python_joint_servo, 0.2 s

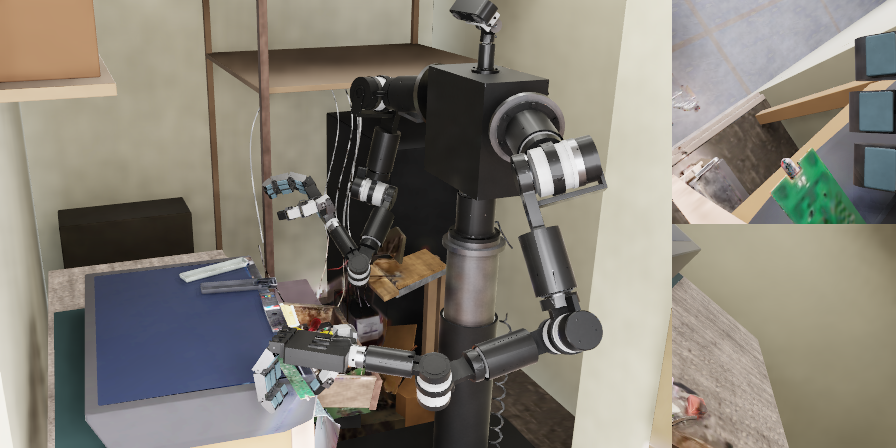R joints 95 -74 -122 -49 86 -127 -9, 338 -469 215, 93 -1 -36, 1 100 0, 114, tips -112 -40 144, -161 -173 131, -136 -196 131, -109 -214 123. L joints -70 -53 -109 85 -144 -34 -59, 533 353 108, 6 -2 -100, 100 7 6, 52, tips -113 61 134, -115 121 135, -91 140 136, -67 159 128. Camera 941 1675 976, -32 -88 -34, -94 34 0
right.servo_j([1.665, -1.287, -2.131, -0.848, 1.506, -2.221, -0.153])
right.gripper.move(0.114)
right.move_thumb(-0.112, -0.040, 0.144)
right.move_index(-0.161, -0.173, 0.131)
right.move_middle(-0.136, -0.196, 0.131)
right.move_ring(-0.109, -0.214, 0.123)
left.servo_j([-1.223, -0.919, -1.898, 1.482, -2.517, -0.596, -1.023])
left.gripper.move(0.052)
left.move_thumb(-0.113, 0.061, 0.134)
left.move_index(-0.115, 0.121, 0.135)
left.move_middle(-0.091, 0.140, 0.136)
left.move_ring(-0.067, 0.159, 0.128)

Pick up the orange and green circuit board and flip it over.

right.move_middle(-0.136, -0.195, 0.131)
left.servo_j([-1.219, -0.923, -1.901, 1.492, -2.514, -0.584, -1.025])
left.gripper.move(0.024)
left.move_thumb(-0.112, 0.065, 0.132)
left.move_index(-0.102, 0.105, 0.129)
left.move_middle(-0.072, 0.114, 0.126)
left.move_ring(-0.050, 0.134, 0.118)
